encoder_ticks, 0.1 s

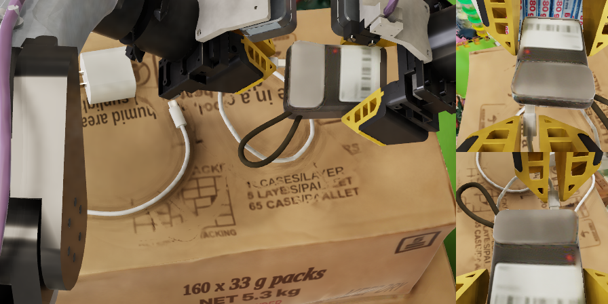R joints -6 122 86 -61 -49 -97, 384 -72 77, 0 76 -65, 100 -2 -2, 66. L joints -4 122 87 -49 49 81, 403 7 81, 2 -76 -65, -100 -3 1, 9. Camera -12 4 851, 39 4 -92, 1 -100 -4
1985,3439,3030,1356,1486,943,66,2004,3435,3033,1494,2607,2974,9

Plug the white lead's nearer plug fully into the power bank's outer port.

1994,3408,2979,1351,1441,912,24,1973,3394,2959,1548,2653,2953,0
